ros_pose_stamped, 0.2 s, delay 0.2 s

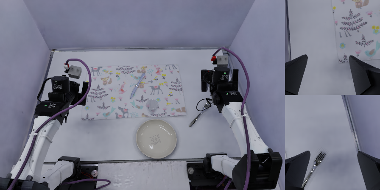R 342 -358 208, 78 -37 -50, -23 -92 31, 90. L 303 302 208, 80 6 -60, -10 -97 -22, 83. Camera -164 11 949, 52 -2 -85, -3 -100 1
right_pose: {position: {x: 0.3423, y: -0.3584, z: 0.2084}, orientation: {x: 0.867, y: -0.031, z: 0.458, w: 0.195}}
right_gripper: {position: 0.0896}
left_pose: {position: {x: 0.3027, y: 0.3017, z: 0.2075}, orientation: {x: -0.890, y: 0.094, z: -0.440, w: 0.078}}
left_gripper: {position: 0.0832}

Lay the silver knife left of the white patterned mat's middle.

left_pose: {position: {x: 0.3383, y: 0.2564, z: 0.1866}, orientation: {x: -0.895, y: 0.098, z: -0.431, w: 0.057}}
left_gripper: {position: 0.0689}
